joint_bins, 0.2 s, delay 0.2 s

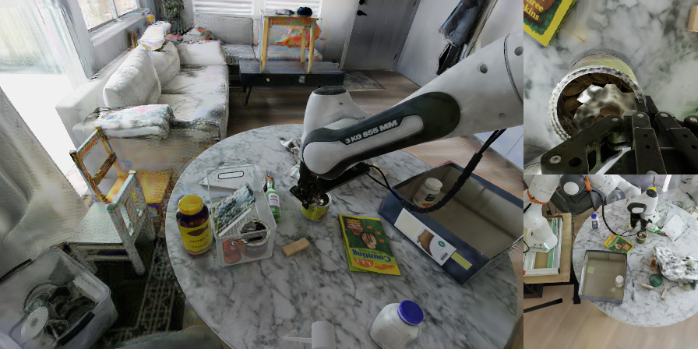R joints 7 38 -6 -95 4 134 6, 682 22 63, -2 -1 -100, 11 99 -2, 4. Camera 369 472 601, 59 -50 -63, -62 -78 5

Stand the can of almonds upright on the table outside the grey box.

128 128 128 128 128 128 128 0
